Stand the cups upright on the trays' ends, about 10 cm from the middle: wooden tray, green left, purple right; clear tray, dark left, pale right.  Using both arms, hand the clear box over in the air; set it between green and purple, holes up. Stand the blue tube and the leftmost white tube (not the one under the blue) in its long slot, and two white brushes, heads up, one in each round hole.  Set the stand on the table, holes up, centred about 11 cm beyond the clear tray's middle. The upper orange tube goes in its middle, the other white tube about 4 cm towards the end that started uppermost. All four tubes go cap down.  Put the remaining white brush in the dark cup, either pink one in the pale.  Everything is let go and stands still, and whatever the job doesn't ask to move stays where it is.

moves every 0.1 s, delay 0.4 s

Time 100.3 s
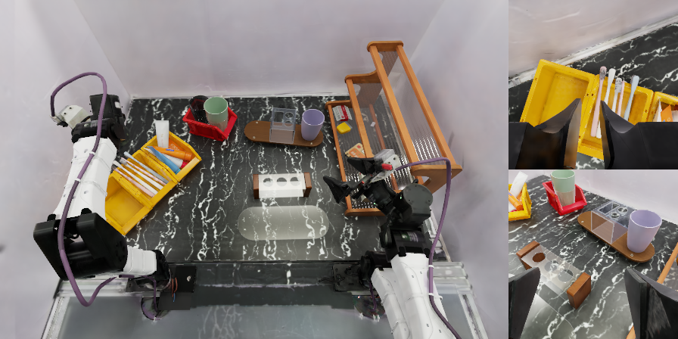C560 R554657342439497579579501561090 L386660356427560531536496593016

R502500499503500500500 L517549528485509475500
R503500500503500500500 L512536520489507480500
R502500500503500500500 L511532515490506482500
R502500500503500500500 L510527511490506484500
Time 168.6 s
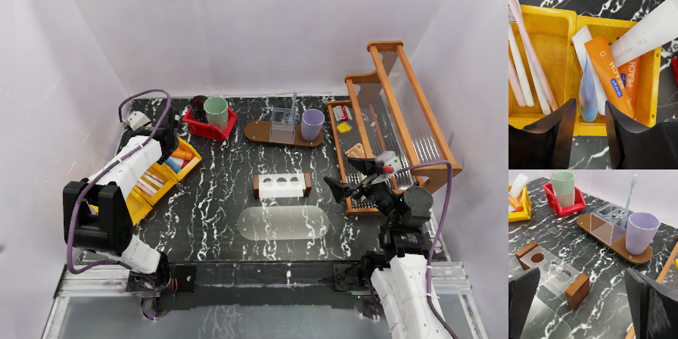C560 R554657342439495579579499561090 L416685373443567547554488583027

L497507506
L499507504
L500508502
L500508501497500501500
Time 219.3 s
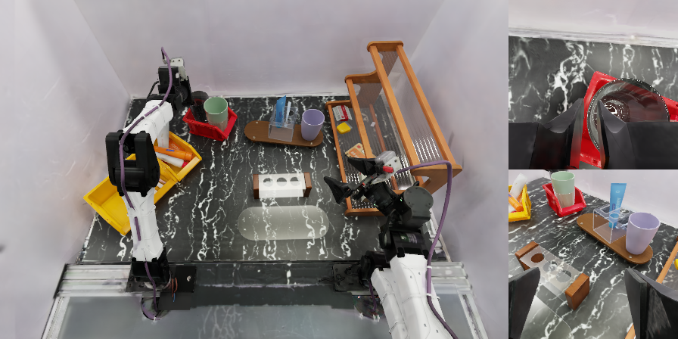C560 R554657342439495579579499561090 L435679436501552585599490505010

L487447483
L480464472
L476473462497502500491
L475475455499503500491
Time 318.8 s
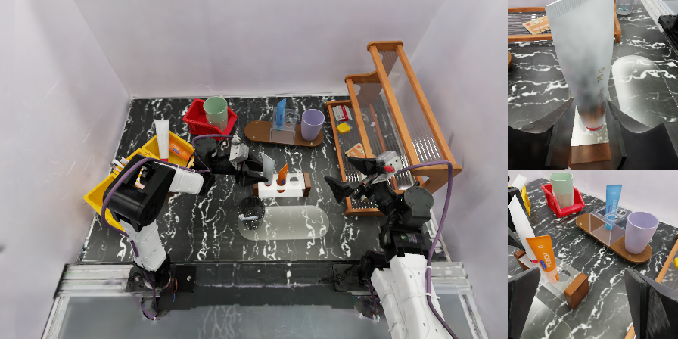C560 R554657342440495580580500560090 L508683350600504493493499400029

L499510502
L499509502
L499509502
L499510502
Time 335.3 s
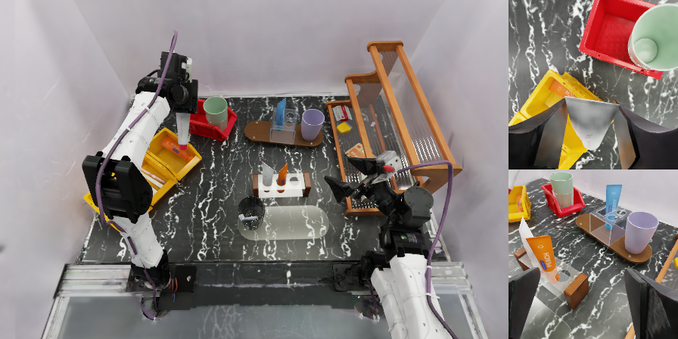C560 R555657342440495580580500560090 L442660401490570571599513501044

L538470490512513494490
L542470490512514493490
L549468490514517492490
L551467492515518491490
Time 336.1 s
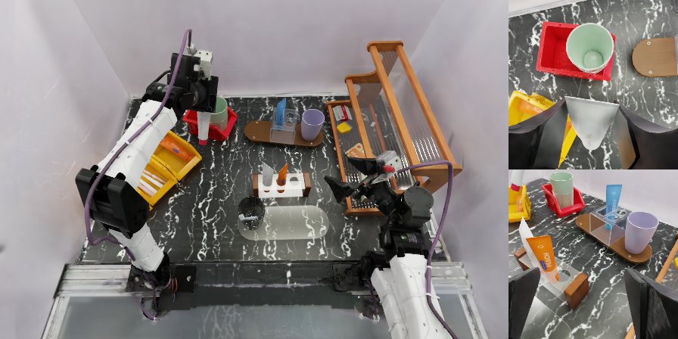C560 R555657342440495580580500560090 L464650397515559579598504479044

L550472500515517491490
L551474503515518490490
L548477505514517491490
L551483509514518491490
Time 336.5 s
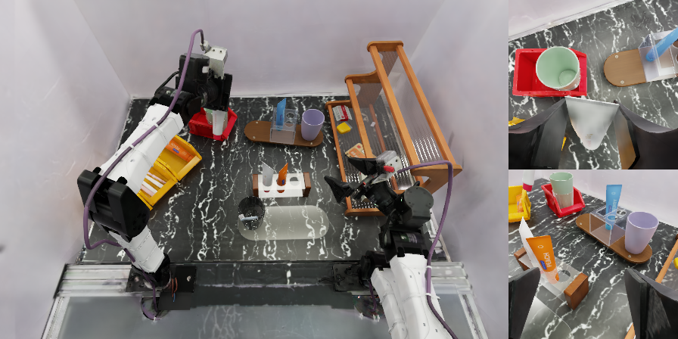C560 R555657342440495580580500560090 L478645397532548581593500463044

L553486511514518491490
L551484511514518491490
L553478510515518490490
L554471510517519489490
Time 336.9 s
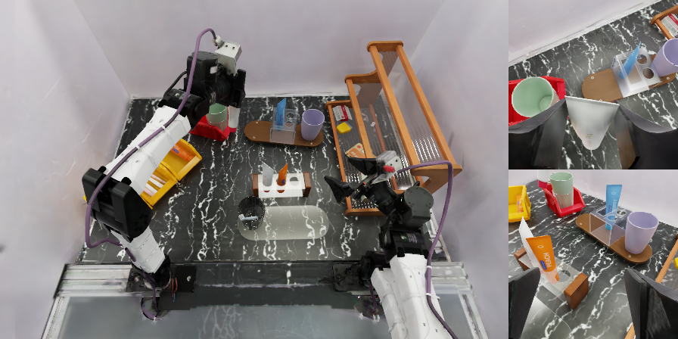C560 R555657342440495580580500560090 L489641399545539580588497452044

L552465509518518489490
L551466507518518489490
L547469505516517490490
L542471503515515491490
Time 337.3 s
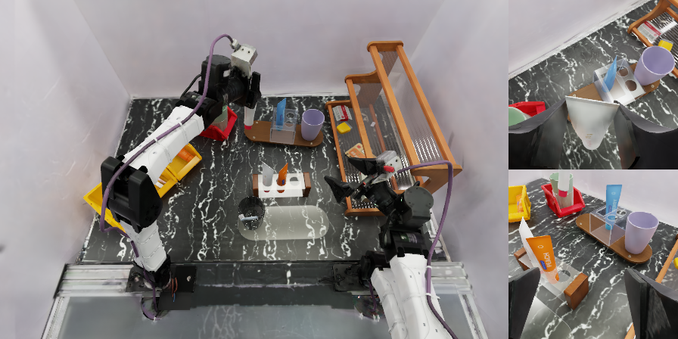C560 R555657342440495580580500560090 L503644404560530574579496438044

L533473500513512492490
L525479497511510493490
L519483496510508494490
L516485496510507495490
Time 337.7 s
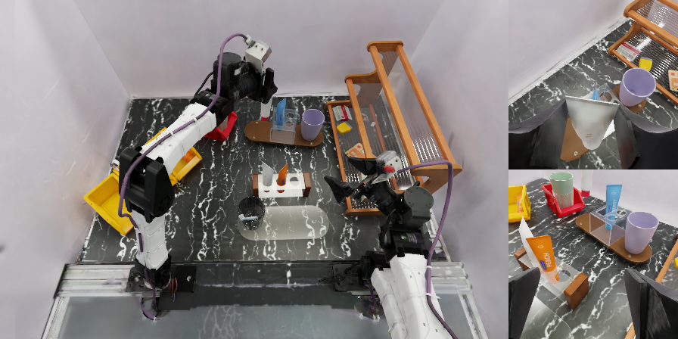C560 R555657342440495580580500560090 L514643408570521569571496429044

L514489496509506495490
L513493495507505496490
L511498494505504497490
L510502494504504498490
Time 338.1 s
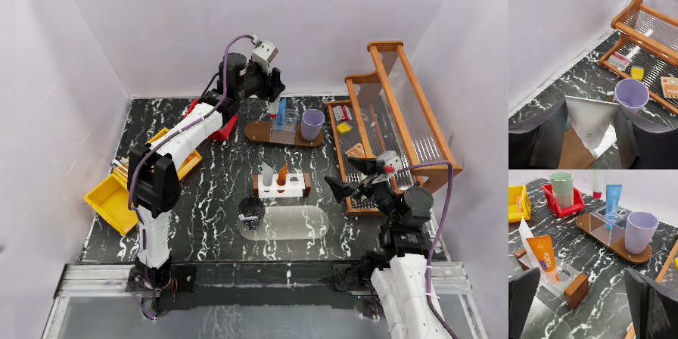C560 R555657342440495580580500560090 L518642409574515565566497425044

L509505494504503498490
L509503494504503498490
L509500493504503498490
L509495493504503498490
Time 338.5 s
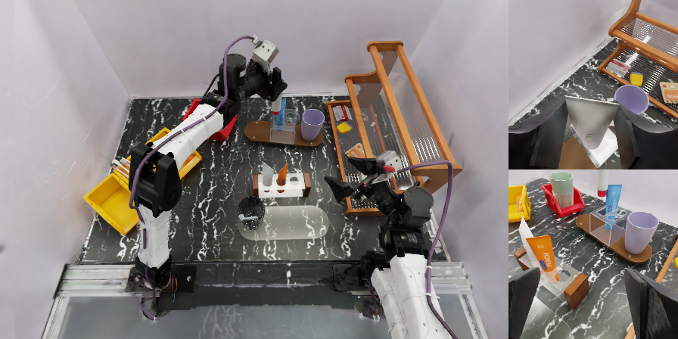C560 R555657342440495580580500560090 L519642409575511565565499424044

L509493493504503498490
L508494493504503498490
L508494493503503499490
L508494493503503499490
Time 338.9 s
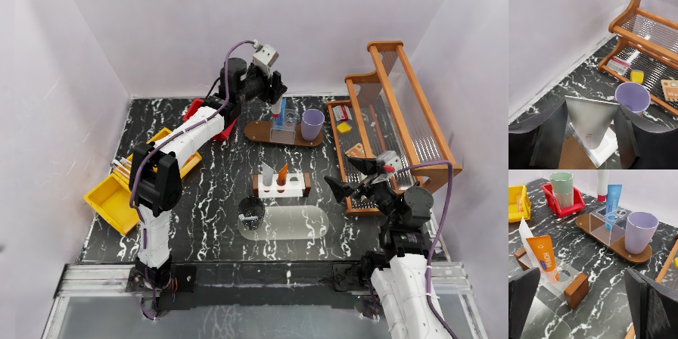C560 R555657342440495580580500560090 L519644410575511565565499424044

L508494493503503499490
L508494493503503499490
L508494493503503499490
L507494494503503499490
L505495495503502498490
L501496498
L499498499
L499496499
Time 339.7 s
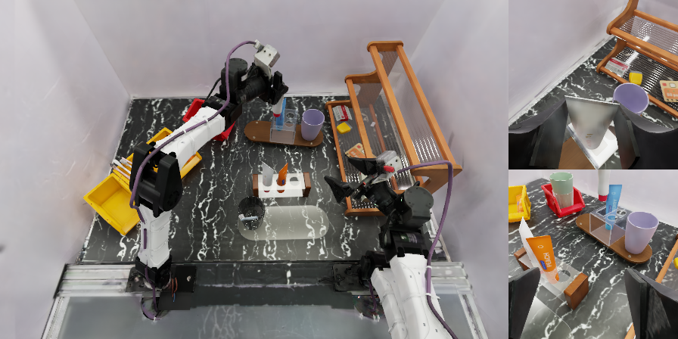C560 R555657342440495580580500560090 L521644408577510563564499423044

L498496499
L498496499
L499497499
L498496499
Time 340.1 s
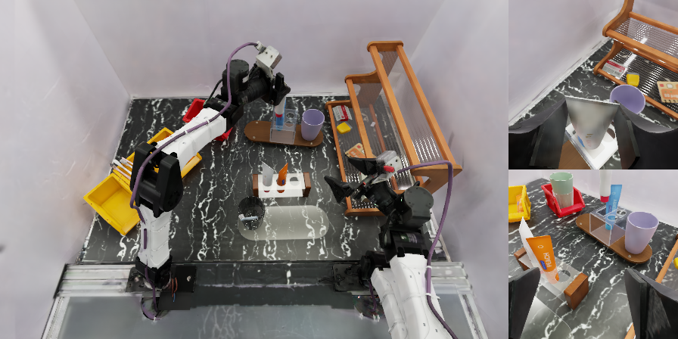C560 R555657342440495580580500560090 L522644408577509563563500422044

L498496499
L498496499
L498496499
L498496499
L498496499
L498496499
L499494499
L499494499
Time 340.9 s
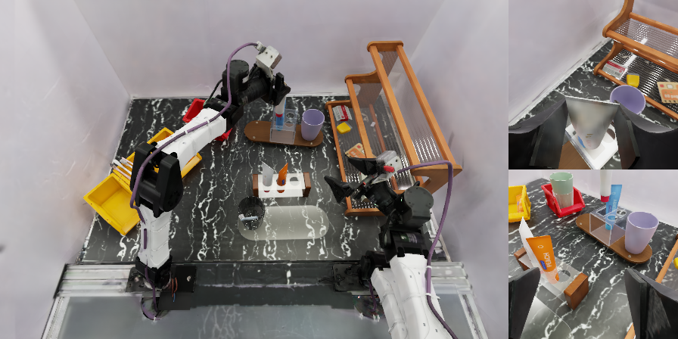C560 R555657342440495580580500560090 L522644408577509563563500422044

L499493499
L499493499
L499499499
L499504499
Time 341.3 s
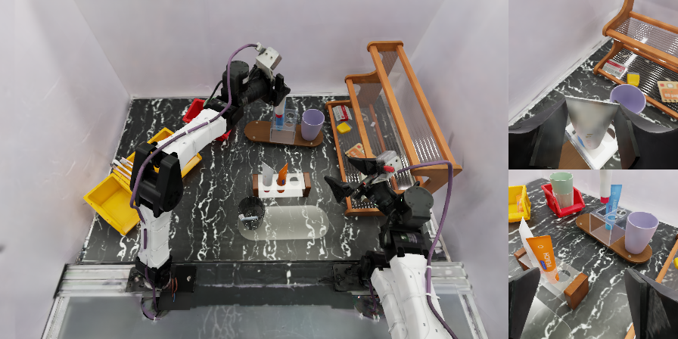C560 R555657342440495580580500560090 L522644408577509563563500422044

L500509498
L500510498
L501506498
L501504499
L502499499
L502499499
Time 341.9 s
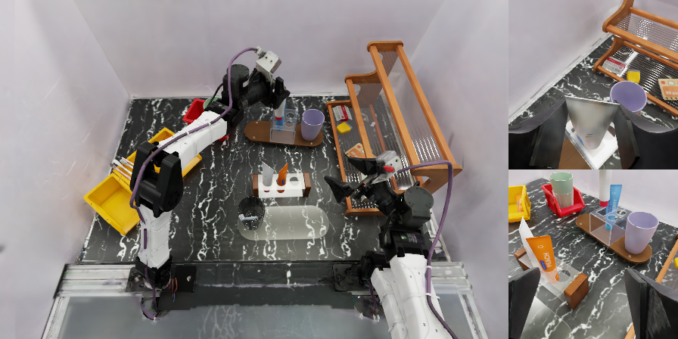C560 R555657342440495580580500560090 L521649408577510563563500422044

L502499499
L501502499
L501504500
L501505500
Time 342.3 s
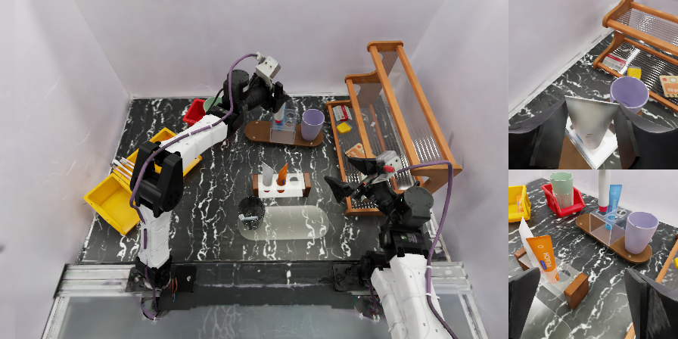C560 R555657342440495580580500560090 L521651408577509563563500422044

L501505500
L501504500
L501503500
hold
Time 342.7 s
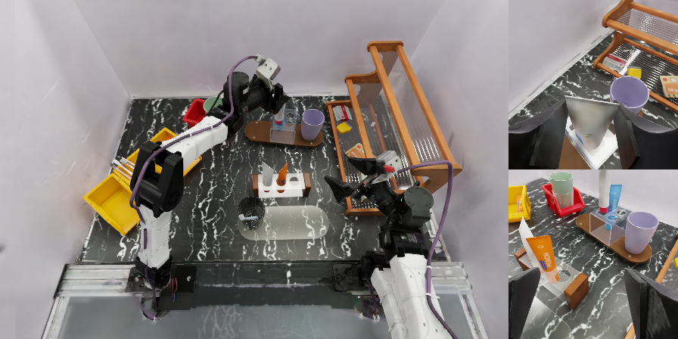C560 R555657342440495580580500560090 L522652407578508563563500422044

hold
hold
L501502500
L500502501
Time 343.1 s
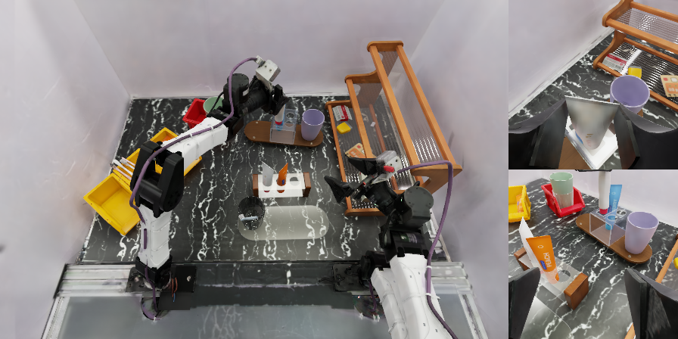C560 R555657342440495580580500560090 L522653407578508563563500422044

L500502501
L499502501
L499502501
L499502501
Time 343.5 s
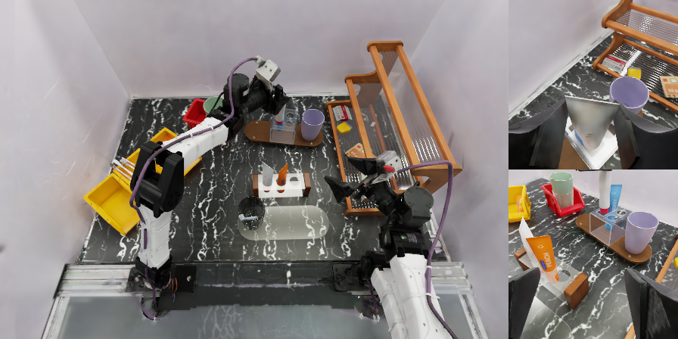C560 R555657342440495580580500560090 L522652407578507562563501422044

L499502501
L499502501
L500502501
L500502501
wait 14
L500501500
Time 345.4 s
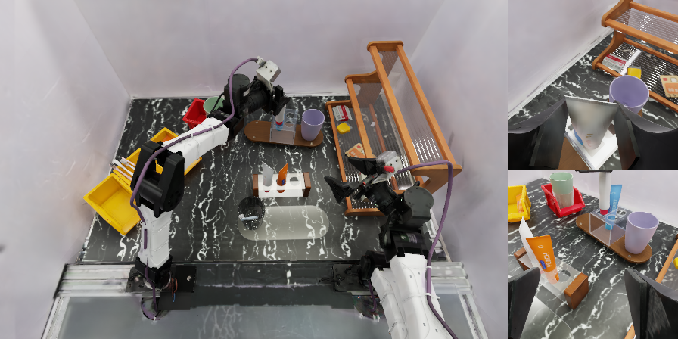C560 R555657342440495580580500560090 L522653407578508562563500422044

L500503500
L500504500
L500506500
L500507500
L500508500
L500509500
L500508500
L500508500
L500507500
L500507500
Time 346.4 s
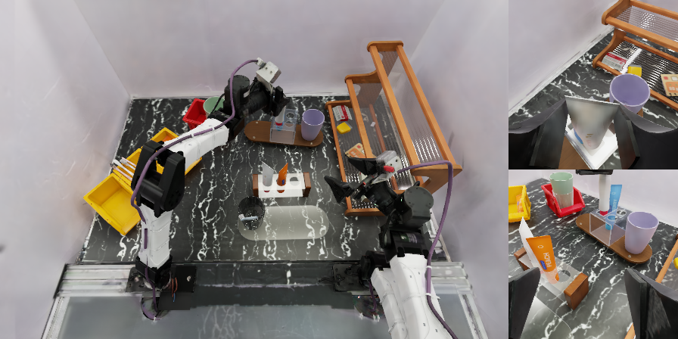C560 R555657342440495580580500560090 L522655407578508562563500422044

L500507500
L500507500
L500506500
L500505500
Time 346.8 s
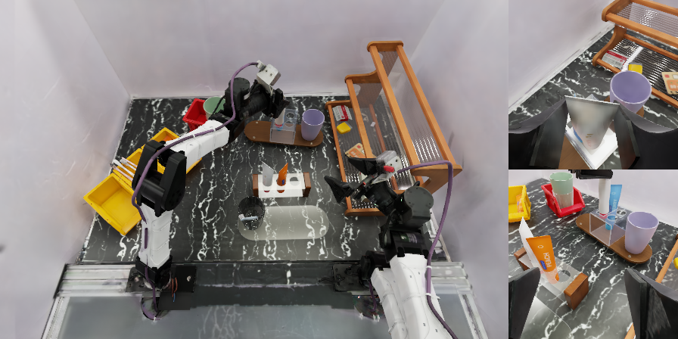C560 R555657342440495580580500560090 L522657407578509562563500422044

L500503500
hold
hold
hold
